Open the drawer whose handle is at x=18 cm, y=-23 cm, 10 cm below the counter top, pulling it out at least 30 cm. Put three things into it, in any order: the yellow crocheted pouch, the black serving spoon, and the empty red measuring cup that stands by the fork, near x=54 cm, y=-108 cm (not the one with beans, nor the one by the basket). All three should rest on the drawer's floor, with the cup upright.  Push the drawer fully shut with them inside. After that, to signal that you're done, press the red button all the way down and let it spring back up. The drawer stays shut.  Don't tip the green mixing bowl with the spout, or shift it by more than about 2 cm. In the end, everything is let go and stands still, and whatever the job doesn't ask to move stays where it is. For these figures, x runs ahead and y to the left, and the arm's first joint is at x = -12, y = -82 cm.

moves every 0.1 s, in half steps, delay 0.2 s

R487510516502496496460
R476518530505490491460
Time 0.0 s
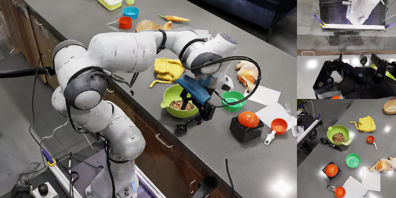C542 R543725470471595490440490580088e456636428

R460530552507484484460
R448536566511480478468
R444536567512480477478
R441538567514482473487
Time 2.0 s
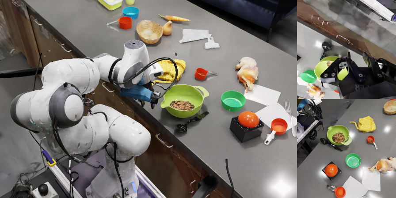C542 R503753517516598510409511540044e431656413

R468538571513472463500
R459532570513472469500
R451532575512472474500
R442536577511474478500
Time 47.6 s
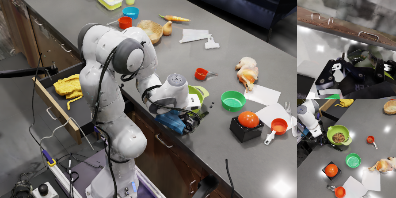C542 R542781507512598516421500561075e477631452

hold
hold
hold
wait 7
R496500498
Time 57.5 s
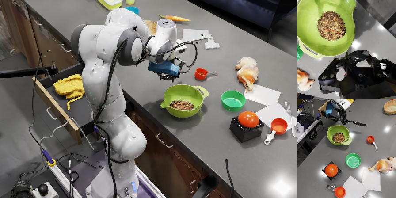C542 R524751563505598519405499530057e473632458

R401522509500488500490
R401522507502488499490
R402522504502488499490
R400522502502488499490
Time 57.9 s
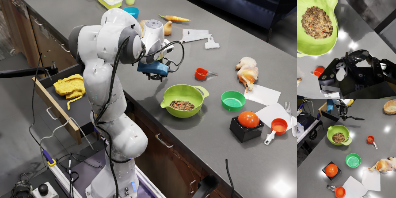C542 R510755566504598518402500522057e472632458

R400522502502490499490
R400524502501490502490
R402524501501490502490
R403524502501490502490
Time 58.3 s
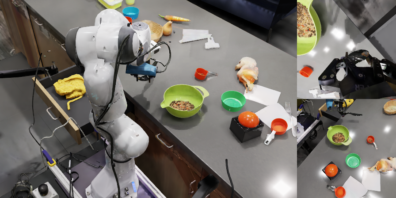C542 R497757567503598519401500516057e470632458

R403524502500490500490
R403526502502488499490
R403526502502488499490
R406526503502488499490
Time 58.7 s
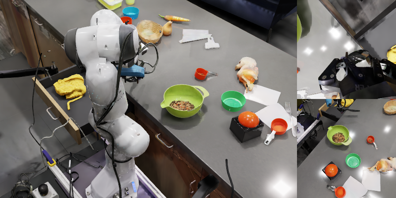C542 R481761569501598519400499508057e470632460

R408526501500488500490
R407526504499488498490
R407526507500488500490
R404524510500488500490
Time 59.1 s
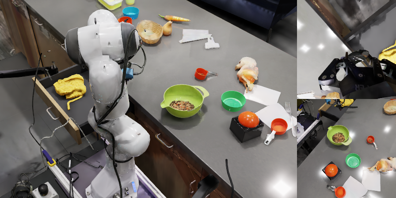C542 R466764570500598520400500501057e471633463

R402524511498488501490
R401526512498488501490
R401526512500488503490
R400528511498488504490
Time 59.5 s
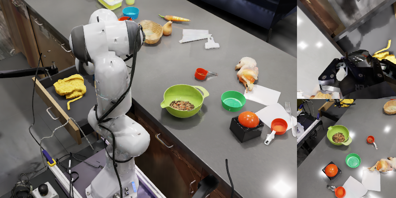C542 R453767572500598520400502494057e474634469

R400530511498488504490
R408542511497490503490
R418558514498492501490
R429568512496494501490
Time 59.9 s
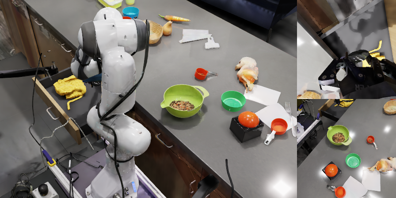C542 R439770573498598521401500488057e478636476

R449586511
R466596513496502501490
R479604515497506500490
R486608514499508498490
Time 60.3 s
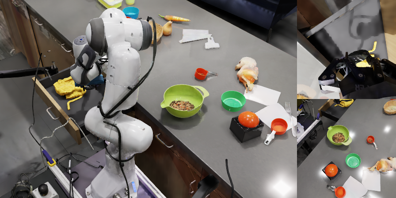C542 R429778575496598521401500484057e481642488

R486608514499508498490
R487600513499506498490
R490574513
R493560514
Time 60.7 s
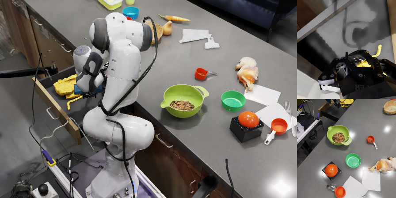C542 R427794576496598519401499488057e481650500

R496550514502504496490
R497544513503504495490
R498538510502504496490
R498532510
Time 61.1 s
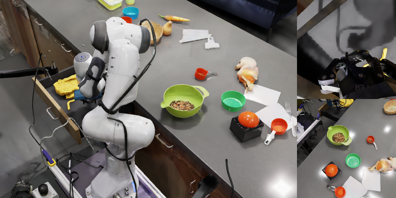C542 R426804577497598518401498490057e480657508

R499526508
R502522509
R502520506
R502520506
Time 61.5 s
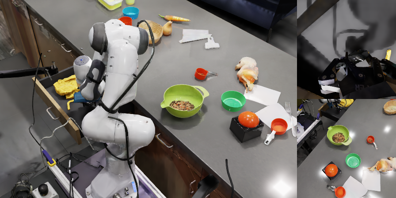C542 R425809578497598518400498491057e478661510

R502520506505502496490
R504514505e474504503
R503508503
R504504502
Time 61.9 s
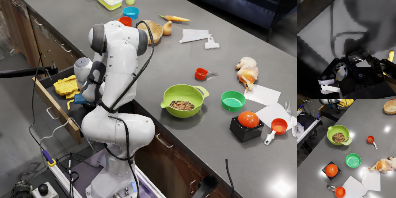C542 R425811578497598519400498492057e477663512

R506502501
R506500501
R506500501
R504500499
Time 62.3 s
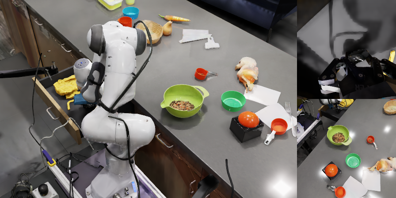C542 R425812579497598519400498492057e476663512

R504498499
R503498497
R503496497
R505496496
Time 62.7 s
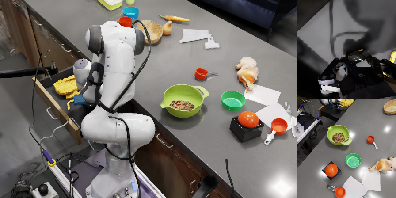C542 R425813579498598520400500492057e475663512

R505496496
R503496497
R503496497500500500532
R503496497500500500532
R506468495500500500532
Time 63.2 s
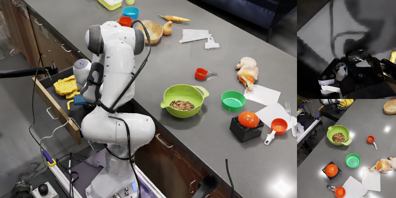C542 R425813579498598520400500492057e475663512

R509440495500500500524
R519396495500500500515
R530362493497498500506
R550354492495504497500
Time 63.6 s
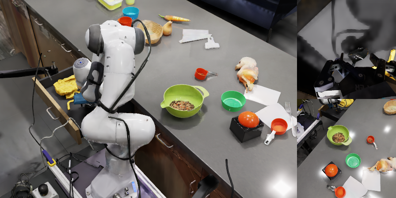C542 R425807580497598521400498493089e476659509

R566360489491510495500
R582374489483522496500
R590384490476532496500
R597388495473536499500
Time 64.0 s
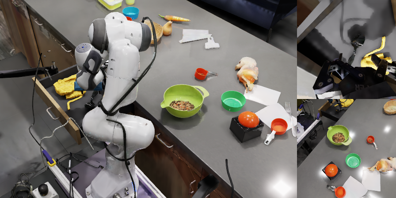C542 R432787582498598519400498501089e481648497

R597388500473538502500
R593386506474538503500
R589386510475538505500
R555418506481524505500
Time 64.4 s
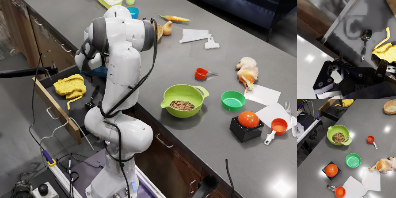C542 R446773582502600510402500521089e483641487

R520450502487510506500
R493478495489500506500
R482494491491496508500
R482496494492496506500
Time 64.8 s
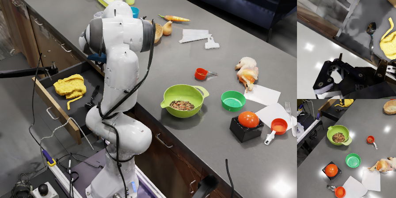C542 R457761584503600503407502536089e483638481

R485494494492496506500
R489494499495496507500
R493496504497496505500
R495500504
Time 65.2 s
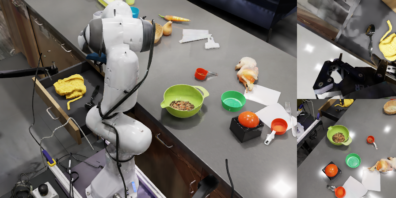C542 R455760583502600501407501535089e483638481

R497504503
R497504503
R498504501
hold
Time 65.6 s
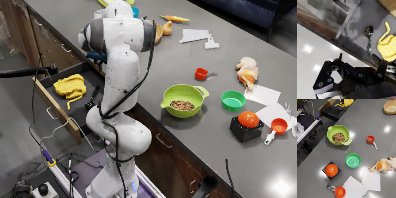C542 R455760583500600500406500534089e483638481

hold
hold
hold
R507498502e503500500
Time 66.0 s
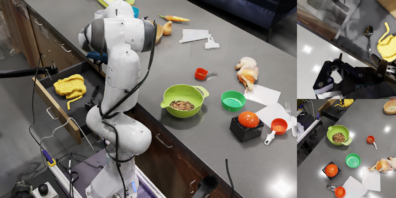C542 R455760584500600500406500534089e484639482

R524498514499498498500e514506507
R554496528499496498500e531512518
R592494548496494498500e556522529
R632492565496492498500e584534539
R673490577496490501500e611548543
R714486582497492503500e636560538
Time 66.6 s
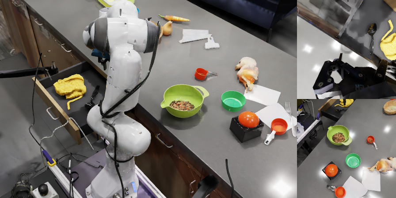C542 R466758588501600499405502532088e490641483

R759480576498496504500e657574526
R803472560501500504500e673584507
R718482543e632570502
R745478520504506505500e635576484
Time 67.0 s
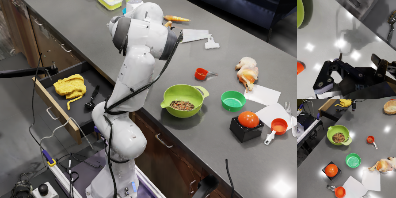C542 R498755596503600497405504530088e504646485

R785474486504510502500e638584463
R717478486503508500500e602566470
R773476447506514501500e611578446
R814478395506522501500e616588424
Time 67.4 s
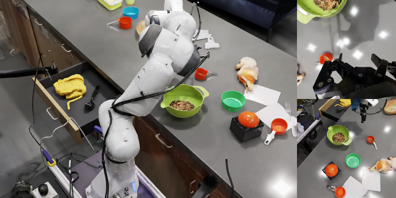C542 R548749595503600498406503535088e526656480

R736486415504516499500e586570441
R768488365505524503500e590580420
R779496317504528502500e584588407
R704500361503522500500e560570434
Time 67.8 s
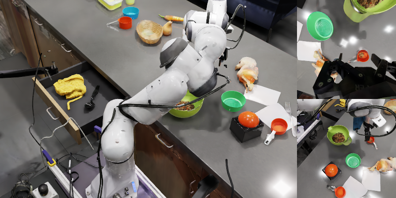C542 R587745580503600500410503544088e539665469

R710506320505526503500e556574420
R700516287503530503500e546576415
R641514344500522500500e534558443
R631518326503522503500e528558437
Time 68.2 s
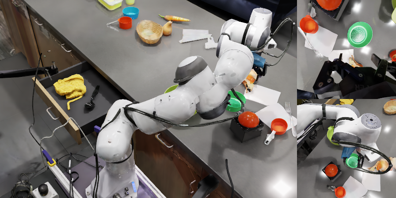C542 R629744544502600500420502559088e549675453

R608522330500522503500e521554444
R594522338497520503500e517548452
R566518383498514501500e512538467
R533514449500506500500e508524488
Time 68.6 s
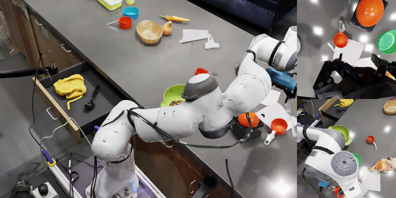C542 R649746511500600500429500570088e553682441

R510508502
R499504530495498497500
R497500534493496495500
R499500530493498495500
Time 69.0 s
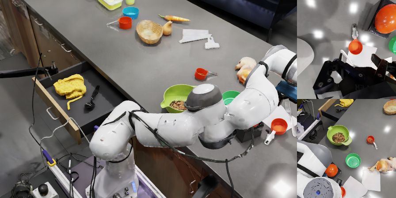C542 R653747501497600503432496573088e553686436

R501500520495498497500
R502500509
hold
R502502493
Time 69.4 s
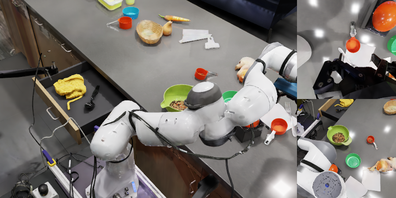C542 R653747505499600500430499571088e554686439

R502504493
R501504494
R500504497
hold
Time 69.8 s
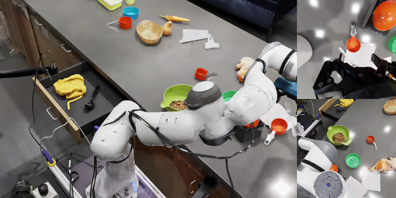C542 R653747505499600500431500572088e554686439

hold
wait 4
R496530501500506500500
R493558504500510500500
R493586504502510499500
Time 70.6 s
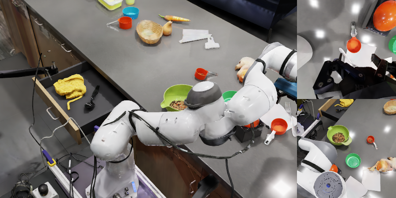C542 R653748504499600500431500572088e554686439

R495602507503510497500
R498600507505508496500
R499574506503504495500
R501558507503502495500
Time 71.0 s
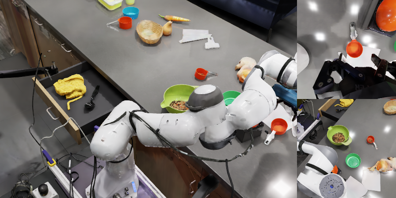C542 R652759504498600498435500576088e555689437

R502546506
R504540507
R505536506
R505532506
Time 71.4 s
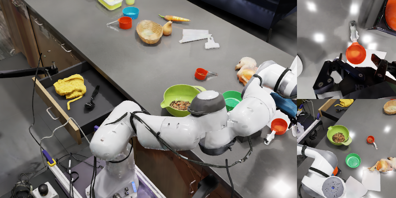C542 R651769504498600499436500577088e555693435

R505528506
R505524506
R505522506
R506522508
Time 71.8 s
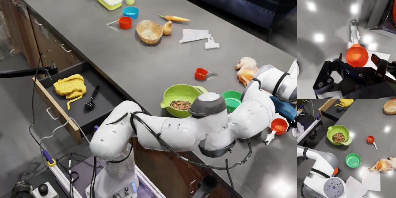C542 R651774504498600499436500577088e556695435

R506522508
R506516508
R506512508
R505506509
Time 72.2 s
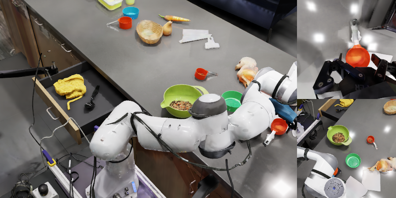C542 R651776504498600499436500577088e556696435

R506504508
R502502506
hold
hold
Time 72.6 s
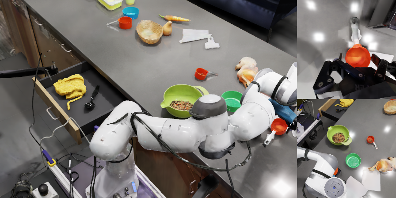C542 R652777505500600499436500577088e556697434

hold
hold
hold
hold
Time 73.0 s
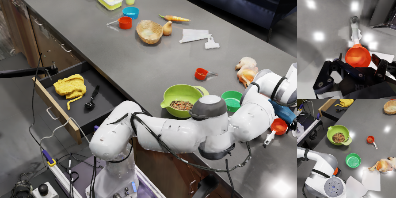C542 R652777505500600500436500577088e556697434

R501498502500500500460
R501496502500500500460
R501496502500500500460
R501496502500500500460
